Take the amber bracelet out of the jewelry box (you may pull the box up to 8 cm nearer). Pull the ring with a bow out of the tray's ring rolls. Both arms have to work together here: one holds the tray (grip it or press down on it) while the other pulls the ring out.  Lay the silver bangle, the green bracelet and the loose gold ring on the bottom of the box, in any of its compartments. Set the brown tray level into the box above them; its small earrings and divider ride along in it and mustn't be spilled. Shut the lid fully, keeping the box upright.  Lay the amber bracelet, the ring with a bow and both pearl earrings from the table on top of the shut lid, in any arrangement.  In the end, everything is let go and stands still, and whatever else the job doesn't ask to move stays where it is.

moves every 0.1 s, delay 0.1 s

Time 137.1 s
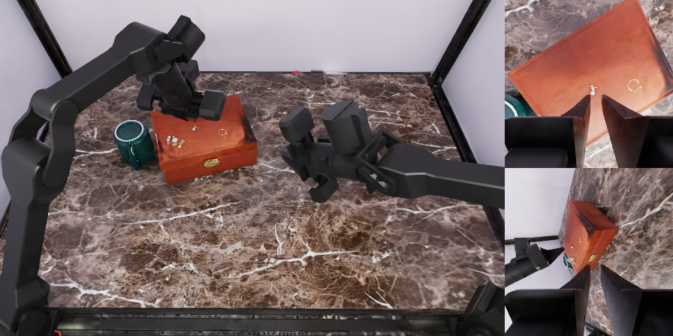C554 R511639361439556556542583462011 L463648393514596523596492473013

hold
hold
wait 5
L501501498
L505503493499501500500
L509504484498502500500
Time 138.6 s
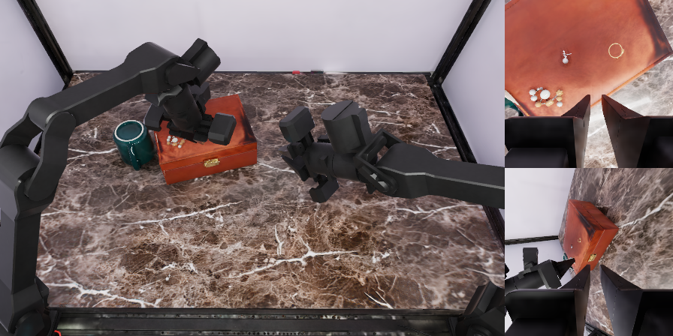C554 R511639361439556556542583462011 L470653374513598516594493467013

L509517444495505502500
L503519441495505503500
L499520439495505503500
L494521438496505504500
L489521440496506504500
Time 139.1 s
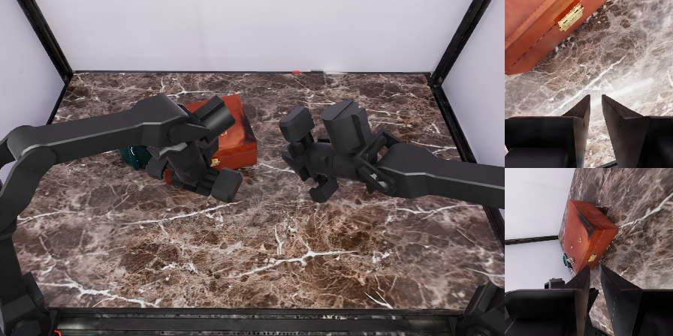C554 R511639361439556556542583462011 L470662344509599507591495459013

L484521444497506504500
L481521448497505503500
L479520453497504503500
L478518459497504503500
L479516466498503503500
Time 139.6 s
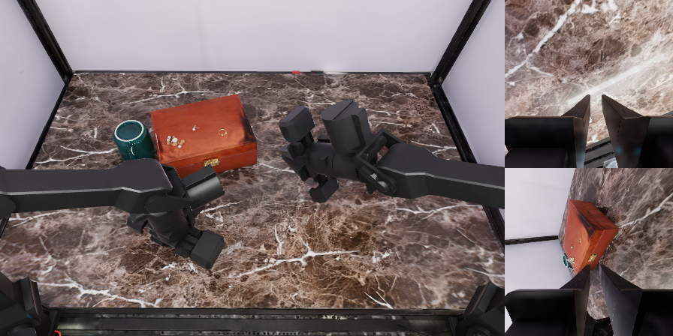C554 R511639361439556556542583462011 L460671319503600501588498452013

L481513473499503503500
L486510481
L491506489
L497502496
hold
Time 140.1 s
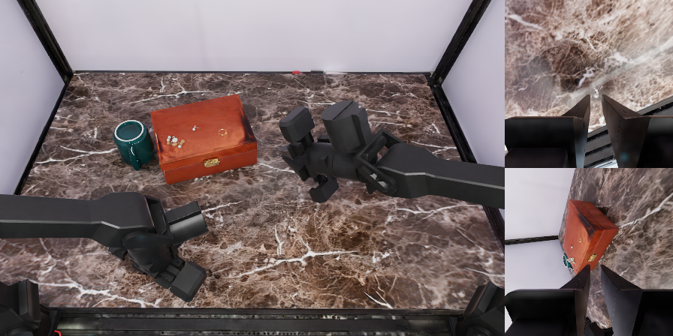C554 R511639361439556556542583462011 L453676310501600500586500449013

hold
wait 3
L501503499500499500507
L501507498499498500507
L500509498
L499510499
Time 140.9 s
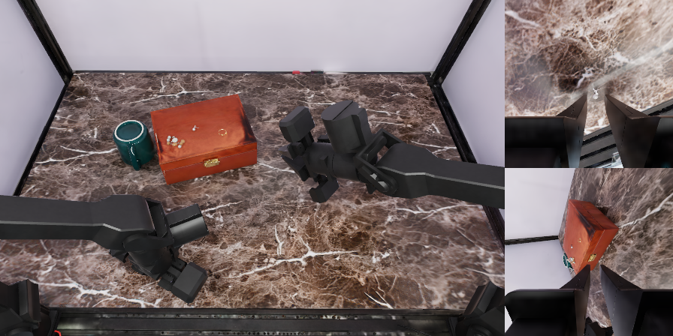C554 R511639361439556556542583462011 L454677310501600500587500451020

L500507499
L500503499
L500500500500500500495
L499500500500500501495
L500500499500500500493
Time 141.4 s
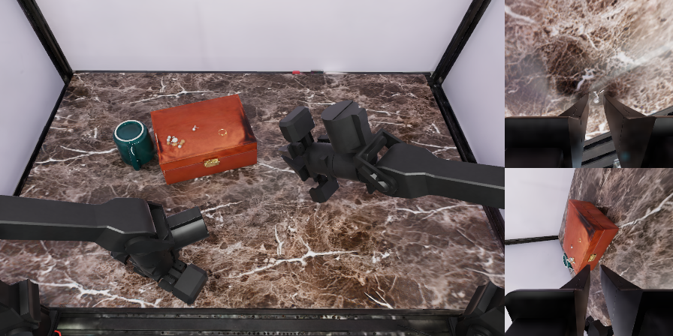C554 R511639361439556556542583462011 L454679310500600500587500451012

L500501500500500500495
L500500500500500500495
L500500500500500500495
L500500500500500500495
hold
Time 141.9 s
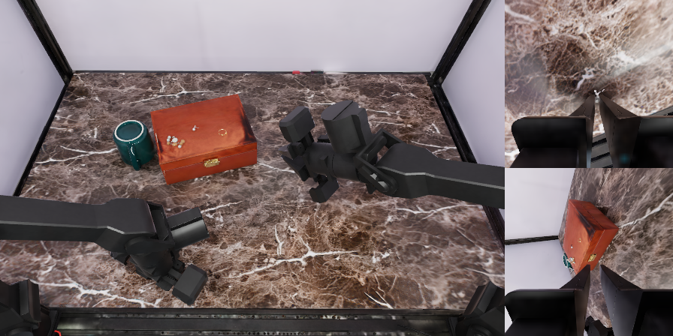C554 R511639361439556556542583462011 L454679310500600500587500451004

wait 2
L500494500500500500506
L500488500
L501484500
L500487500
L501487500
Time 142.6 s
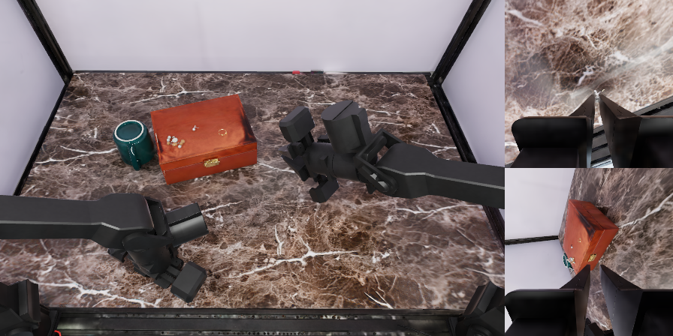C554 R511639361439556556542583462011 L454675310500600500587500451004

L500486500
L500484501
L500487500
L500493500
L500498500
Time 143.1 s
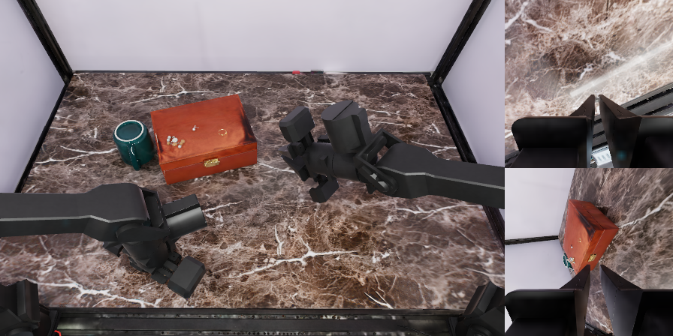C554 R511639361439556556542583462011 L454668310500600500587500451004

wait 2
L501499502
L506496508501498500500
L512492516501496499500
L517488524501494498500
L520485532501492497500
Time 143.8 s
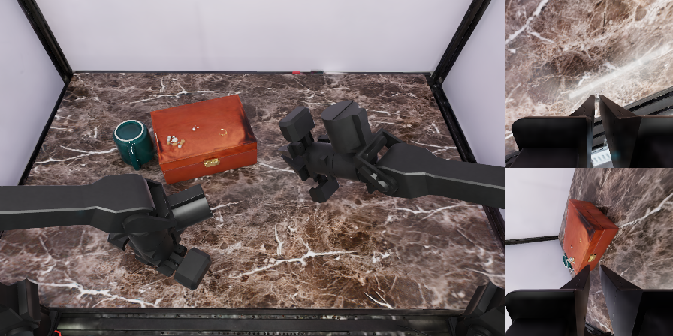C554 R511639361439556556542583462011 L458665315502600501589499455003

L522483539501491497500
L521482545502490497500
L519481552502489497500
L516482556502488497500
L512483558502488497500
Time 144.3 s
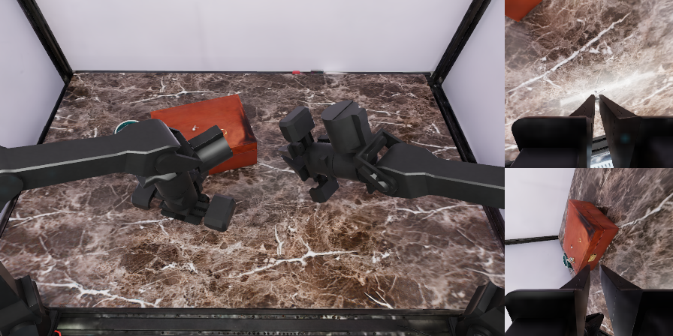C554 R511639361439556556542583462011 L469657339506600505596495473003

L507485560503488497500
L502486560503488497500
L497489557502488497500
L494491553502489498500
L491493548502490498500
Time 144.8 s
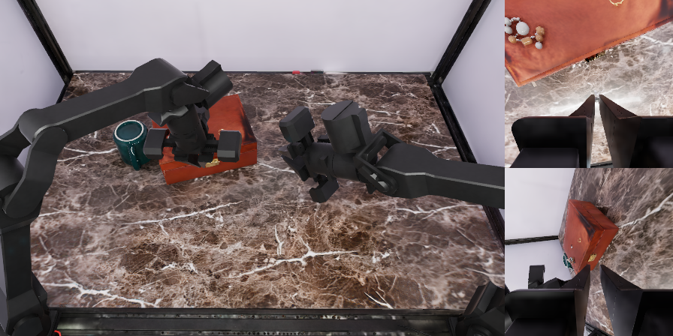C554 R511639361439556556542583462011 L470651365509599510599491491003

L489495541502491498500
L490496533502493499500
L491498524502495499500
L495499513
L498500506
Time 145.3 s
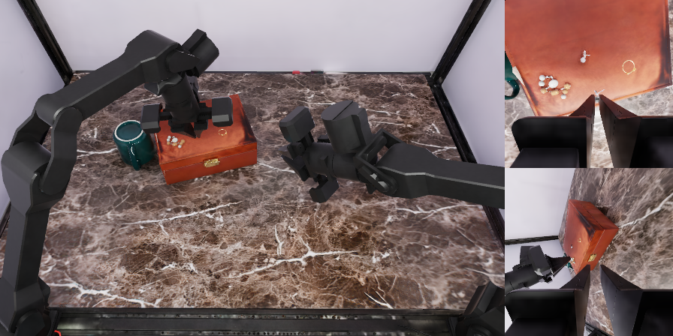C554 R511639361439556556542583462011 L466650382511598514599489503003

hold
hold
hold
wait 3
L500505500
L500511500
